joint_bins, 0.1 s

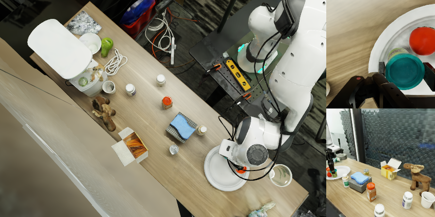R joints 30 15 3 -132 -2 146 50, 442 289 64, -1 0 -100, 28 96 0, 50. Camera 677 96 1165, -12 -15 -98, -78 62 0

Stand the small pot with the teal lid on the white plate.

128 128 128 128 128 128 128 33
